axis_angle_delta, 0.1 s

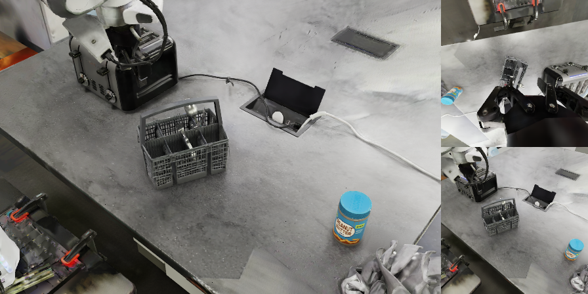R 419 -116 351, 15 9 -98, 21 97 12, 68. Camera -189 -855 978, 58 46 -67, 62 -78 0

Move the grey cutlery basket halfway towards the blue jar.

position: 3.7 -1.4 -2.1; rotation: -0.29 0.41 -0.86 7.4; gripper: 6.8
